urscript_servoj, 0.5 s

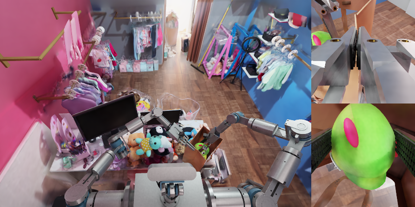R joints 29 53 -45 -90 136 57 -36, 386 -285 210, -5 35 -94, 89 -41 -19, 70. L joints -152 -108 153 -51 -101 73 70, 343 -207 294, -48 -71 -51, -83 56 0, 2. Camera -122 48 1290, 66 -1 -75, -2 -100 -1
servoj([0.5107, 0.9167, -0.7846, -1.5784, 2.3735, 0.9949, -0.6248]) # right
rq_move(65) # right
servoj([-2.6521, -1.8784, 2.6660, -0.8898, -1.7698, 1.2745, 1.2297]) # left
rq_move(251) # left

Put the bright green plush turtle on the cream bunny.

servoj([0.7140, 0.9046, -0.7223, -1.4677, 2.4805, 1.2763, -0.6363]) # right
rq_move(107) # right
rq_move(255) # left
